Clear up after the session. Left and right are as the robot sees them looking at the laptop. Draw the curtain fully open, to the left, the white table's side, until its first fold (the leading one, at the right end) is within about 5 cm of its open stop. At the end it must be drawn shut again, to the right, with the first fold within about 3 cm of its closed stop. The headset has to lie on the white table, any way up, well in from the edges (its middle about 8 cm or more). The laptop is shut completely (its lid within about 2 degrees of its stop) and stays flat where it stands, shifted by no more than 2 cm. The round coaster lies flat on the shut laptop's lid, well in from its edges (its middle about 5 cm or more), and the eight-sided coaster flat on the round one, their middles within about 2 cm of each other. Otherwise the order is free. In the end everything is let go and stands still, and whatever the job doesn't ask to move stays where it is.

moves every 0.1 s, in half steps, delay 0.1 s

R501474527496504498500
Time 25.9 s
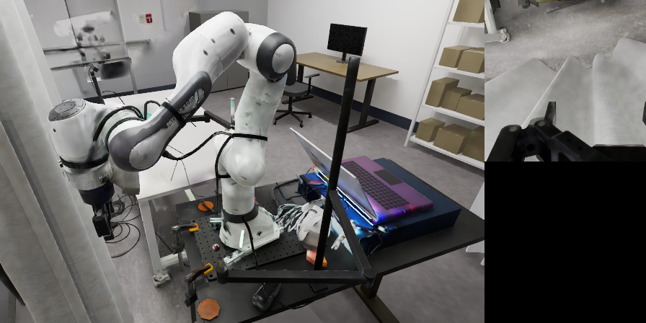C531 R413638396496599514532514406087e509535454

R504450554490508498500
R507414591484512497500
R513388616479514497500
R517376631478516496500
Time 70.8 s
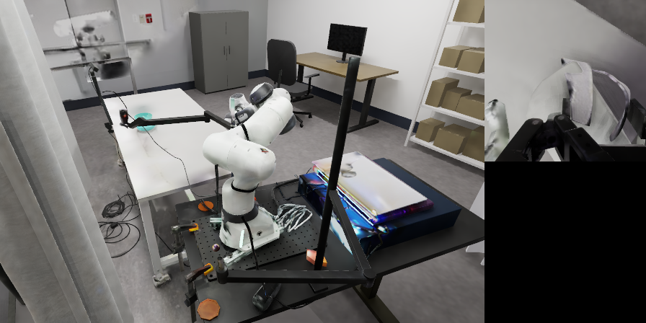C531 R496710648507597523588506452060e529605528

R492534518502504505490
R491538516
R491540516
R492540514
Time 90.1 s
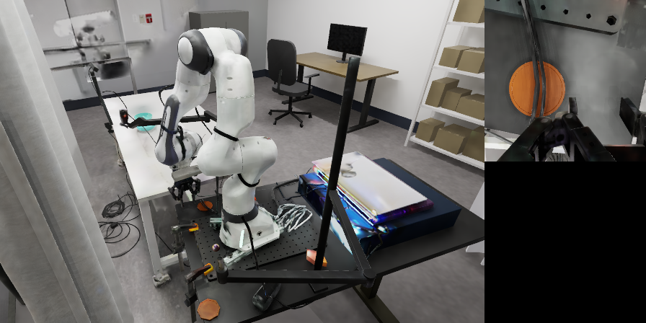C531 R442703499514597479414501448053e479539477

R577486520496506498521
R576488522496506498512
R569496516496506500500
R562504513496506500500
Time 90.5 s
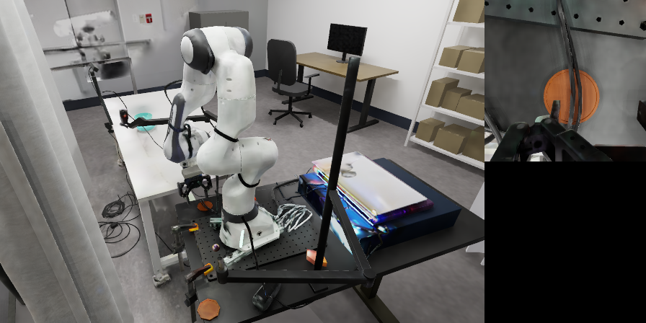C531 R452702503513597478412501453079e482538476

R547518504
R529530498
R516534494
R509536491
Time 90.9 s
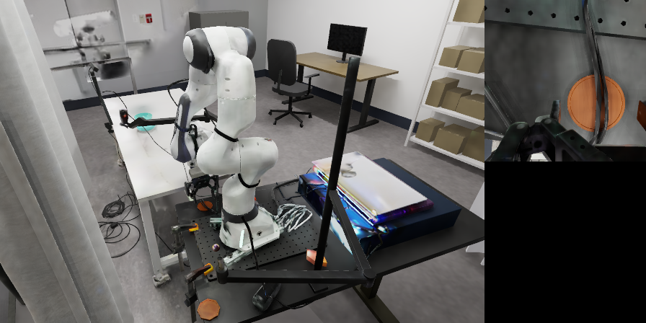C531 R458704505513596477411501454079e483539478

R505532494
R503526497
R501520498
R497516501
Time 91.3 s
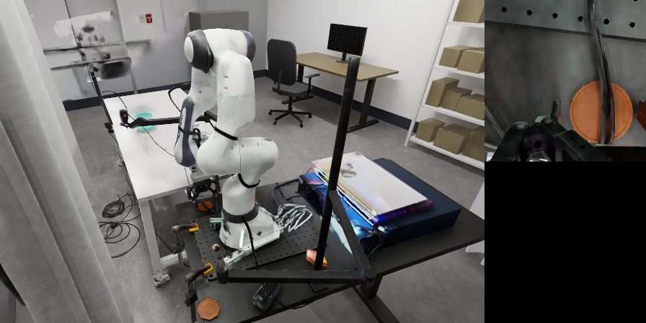C531 R459708503513596476411500454079e483541483

R497510503
R497506503
R496504505
R496504505
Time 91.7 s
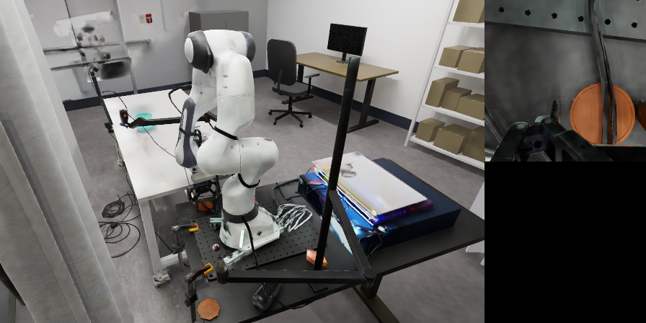C531 R459709503512596476411500454079e483541485

R496504505
R497504503
hold
hold
hold
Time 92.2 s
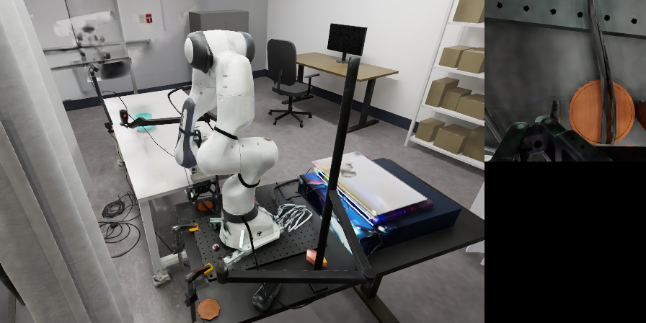C531 R459710504512596476411500454079e482542486

hold
hold
hold
R503498499500500500460
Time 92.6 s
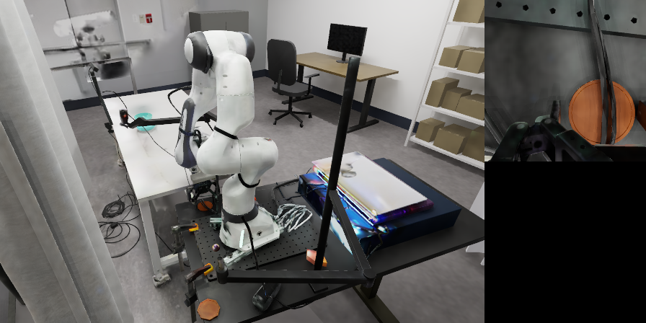C531 R459710504512596476411500454079e482542487

R503498499500500500460
R503498499500500500460
R499500493497498501460
R497500492497498501460
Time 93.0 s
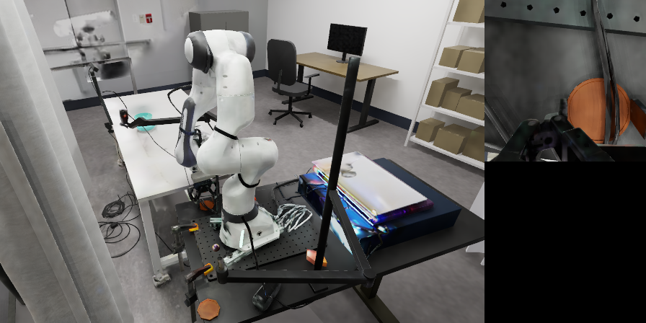C531 R459709505513596476411501455065e483542486

R499500493497498501460
R499500493
R499500493
R499500493
R499500493
R499500493
R499500493
R501500494
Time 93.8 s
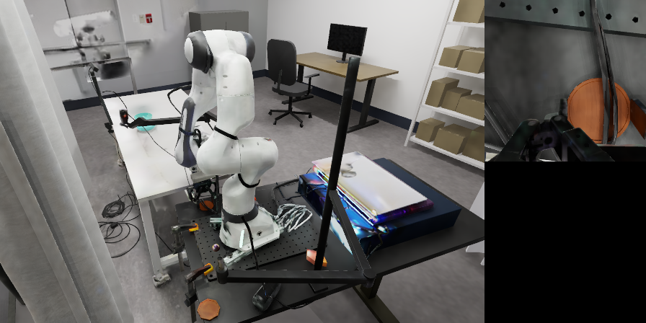C531 R459709504513596476411501454065e482542486

R502500496
hold
hold
hold
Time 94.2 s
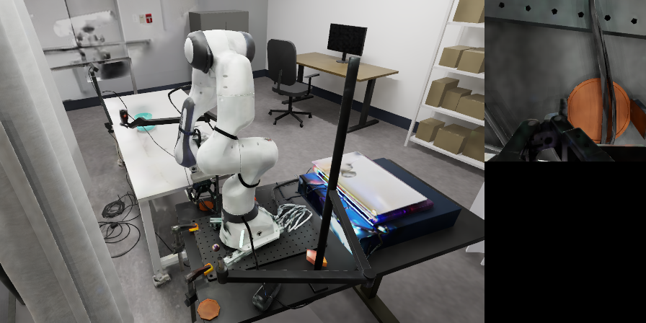C531 R459709504513596476411500454065e482542486

hold
R501496498
R498494499
R491492496
R484492497
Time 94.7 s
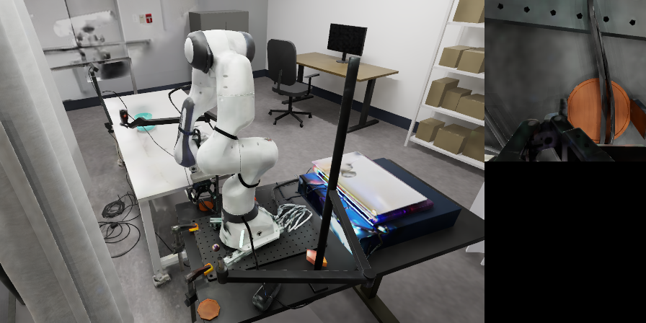C531 R459709503513596475411500454065e482542486

R478492496
R473494496
R472494498
R472496498
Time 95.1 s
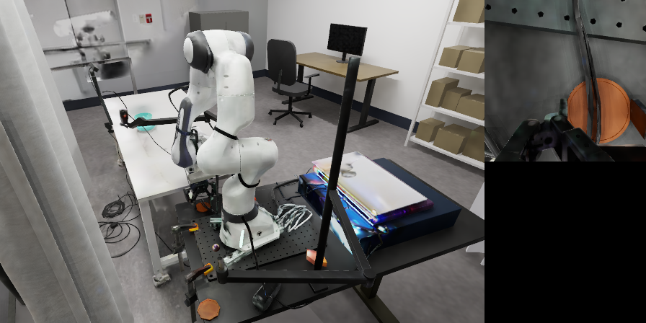C531 R456709501512596474412499453065e482541485

R476496500
R480498500
R486498502503504497490
R489498504503504497490
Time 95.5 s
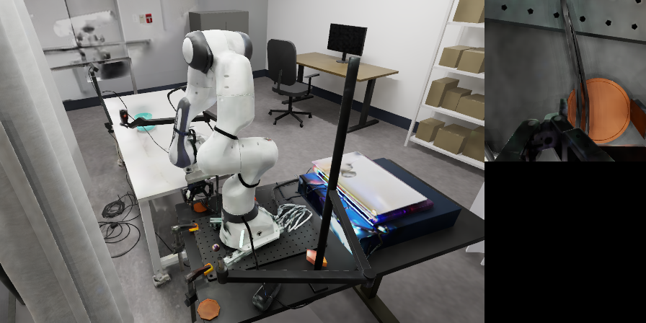C531 R453709501512596475412498452065e481542485

R491498505503504497490
R493498506503504497490
R495498506503506497490
R497498507
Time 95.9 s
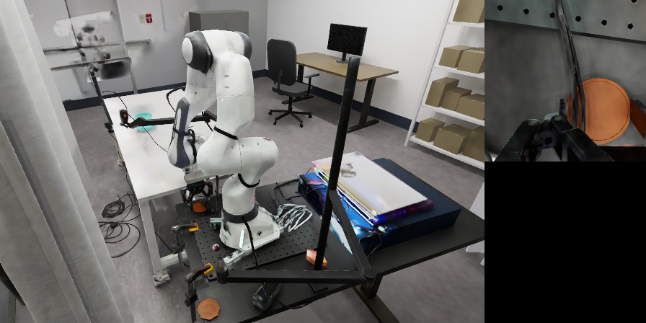C531 R452709500512596475412499453065e480542485

R499498506
R502498505
R505500504
R505500503
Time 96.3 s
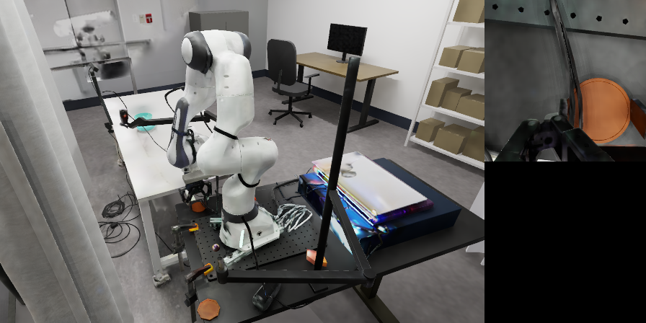C531 R452709501512596476411500455065e480542485

hold
hold
hold
hold
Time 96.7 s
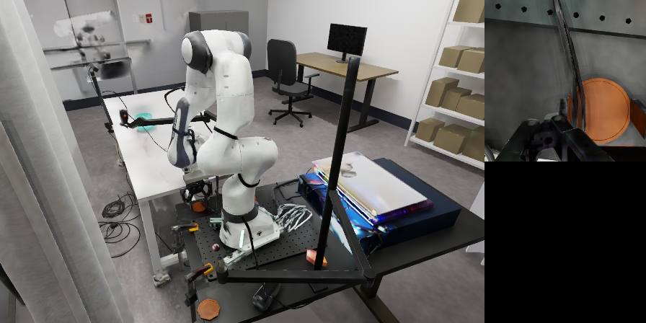C531 R452709501513596476411500455065e480542485

R501498498500498500514
R501498498500498500514
R500498500500500500514
R500496500500500500508
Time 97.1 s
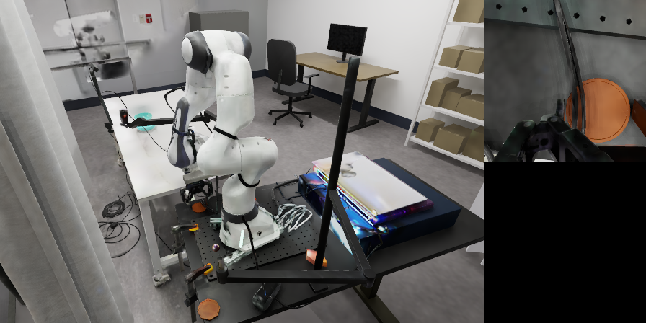C531 R452709501513596476411500454075e480542485

R500482500
R500466500
R499452502500492500500
R501442507499484502500
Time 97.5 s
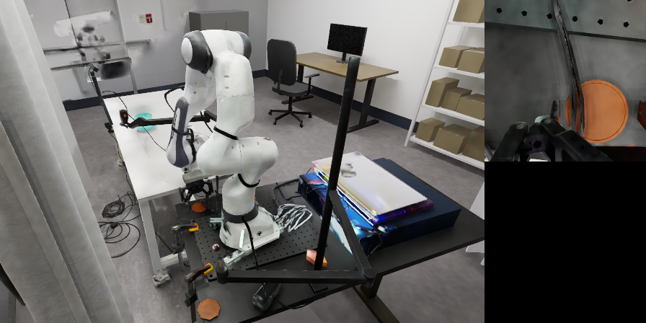C531 R452707501514596475411501454079e480541483

R505452509499464502500
R507466510499448502500
R506480507498436499500
R506488505496430498500
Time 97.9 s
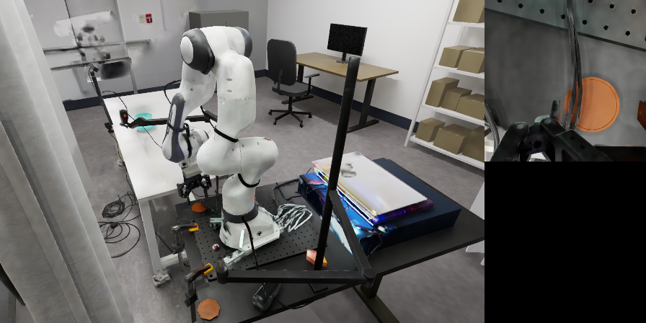C531 R452701501519596477421501439079e481538475

R503492503495428497500
R498494504495426497500
R497494503495426497500
R495496502496426498500
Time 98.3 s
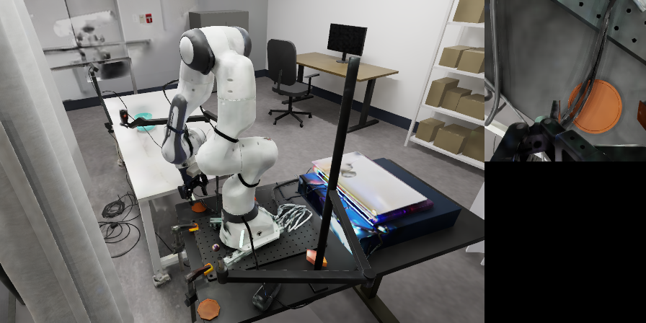C531 R453700502528595484447501415079e481538473

R495498502496426500500
R497498501496424500500
R500500500497424501500
R502500496497424501500
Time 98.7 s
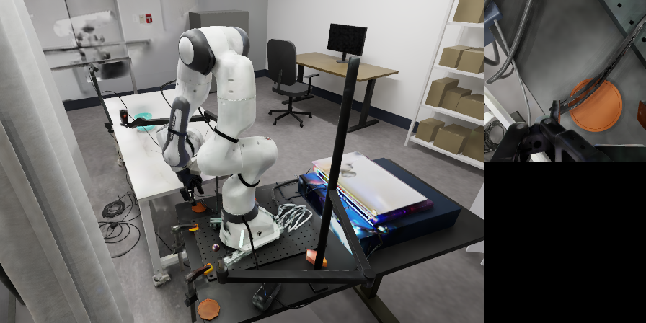C531 R452700503533594495482501402079e480538473

R501502494497424503500
R499500493498424504500
R499500493497432505500
R500498491497442505500
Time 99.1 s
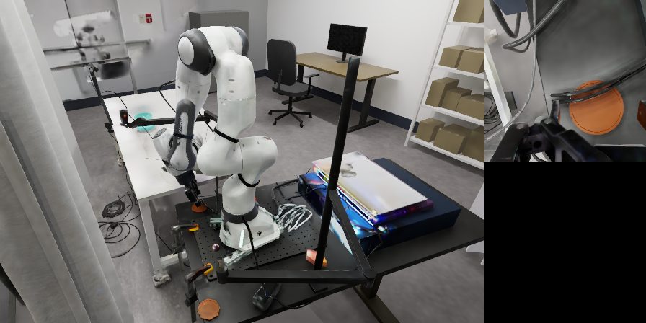C531 R453701504534594506519500402079e479538472

R500498491497456505500
R499496493498466504500
R497496492500476504500
R495496491499484506500
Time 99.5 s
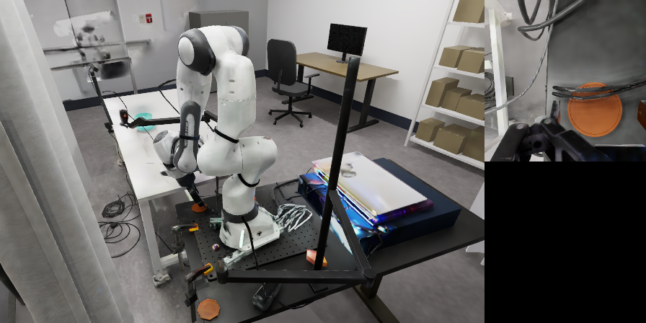C531 R453701504533594513538499408079e480537471

R495498491497490505500
R495498491497492505500
R497498492497494505500
R497498492497494505500
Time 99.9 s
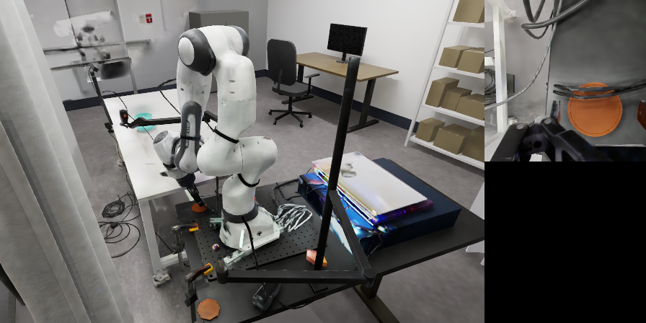C531 R453701504532594514542499409079e480537470

R499498493
R501498494
hold
hold
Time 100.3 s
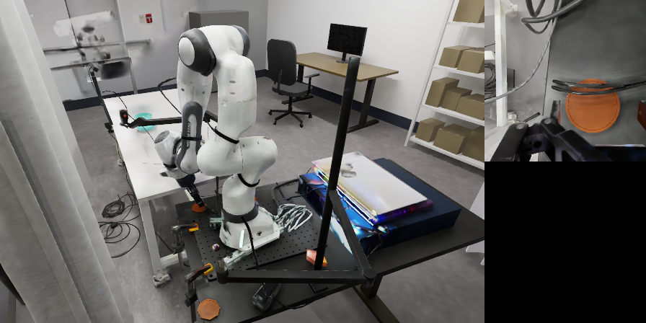C531 R452701503530594514544500410079e480537469

hold
hold
hold
hold
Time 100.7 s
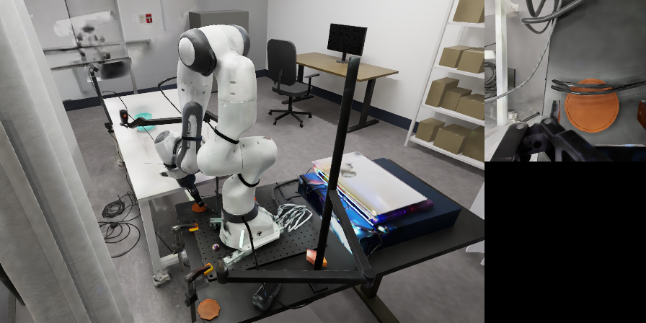C531 R453700502529594514544500410079e480537468

hold
hold
hold
R499508502498500504500
R499514502497498505500
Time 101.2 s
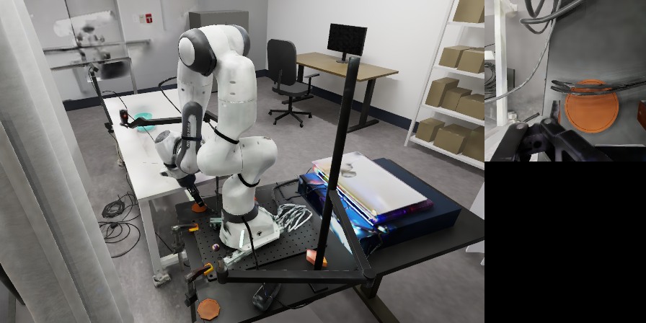C531 R453700503529595514544500410079e481537468

R501522503496496509500
R502532501492494512500
R503536499493498510500
R503540497492500507500
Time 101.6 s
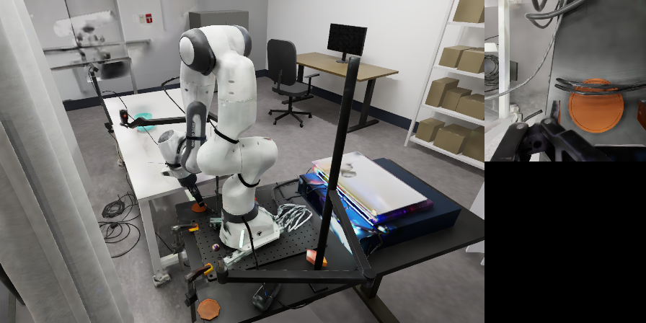C531 R452702504525596514547501412079e481537471

R501538498494502504500
R497536501
R496534505
R495530506
